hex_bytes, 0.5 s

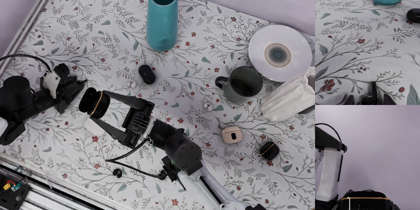R -109 504 139, -83 -44 33, 42 -12 90, 54. L -243 741 277, 66 45 61, 68 0 -73, 32. Camera 757, 0 96 27, 100 0 0

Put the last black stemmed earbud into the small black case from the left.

80080080080080080078C7FA8008098068077FEB53
